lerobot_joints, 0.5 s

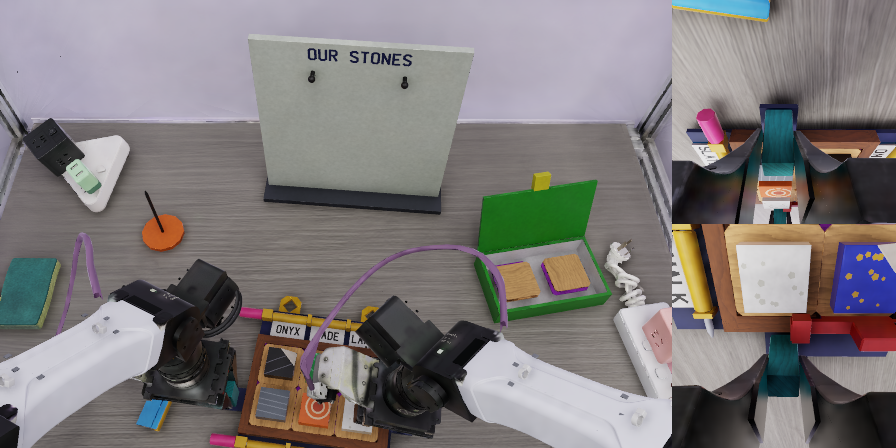R joints 43 95 56 -37 -9 -37, 213 -93 42, 6 28 -96, 99 -14 2, 22. L joints -27 96 57 -50 -3 -109, 247 149 40, 3 3 -100, 99 -14 2, 22. Camera -11 2 861, 54 -1 -84, -1 -100 1
{"right_j1.pos": 43.3, "right_j2.pos": 94.5, "right_j3.pos": 55.6, "right_j4.pos": -37.2, "right_j5.pos": -8.8, "right_j6.pos": -37.3, "right_grip.pos": 25, "left_j1.pos": -27.3, "left_j2.pos": 96.5, "left_j3.pos": 56.7, "left_j4.pos": -49.6, "left_j5.pos": -2.6, "left_j6.pos": -109.4, "left_grip.pos": 25}

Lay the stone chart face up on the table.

{"right_j1.pos": 43.1, "right_j2.pos": 95.7, "right_j3.pos": 54.6, "right_j4.pos": -36.6, "right_j5.pos": -9.5, "right_j6.pos": -37.3, "right_grip.pos": 0, "left_j1.pos": -27.7, "left_j2.pos": 97.4, "left_j3.pos": 56.0, "left_j4.pos": -49.1, "left_j5.pos": -3.1, "left_j6.pos": -110.4, "left_grip.pos": 0}
